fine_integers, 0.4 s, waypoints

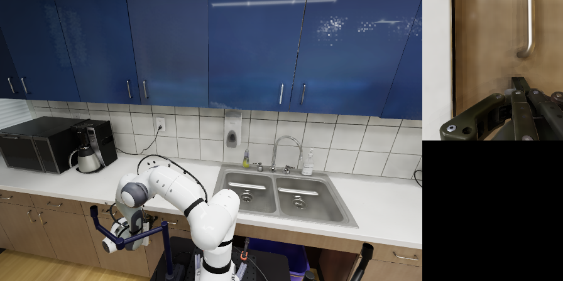R 364 467 75, 91 -32 -25, -27 -1 -96, 3. Camera -556 -90 1069, 90 18 -40, 20 -98 0
36438,46676,7529,-12747,16337,-13503,329

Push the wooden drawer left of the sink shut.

31083,45940,9415,-12681,16331,-13578,6170
